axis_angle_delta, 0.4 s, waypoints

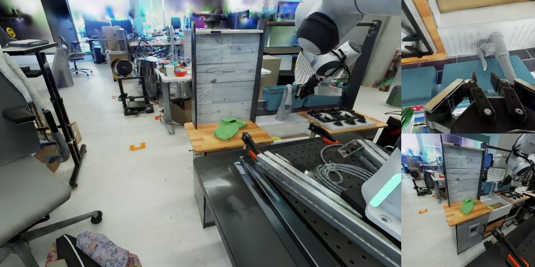R 743 -373 144, 61 5 -79, 8 99 12, 30. Camera -139 415 497, 85 -22 -49, -25 -97 0

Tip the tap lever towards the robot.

position: 0.9 1.1 -1.5; rotation: 0.31 0.61 0.73 2.7; gripper: 3.0
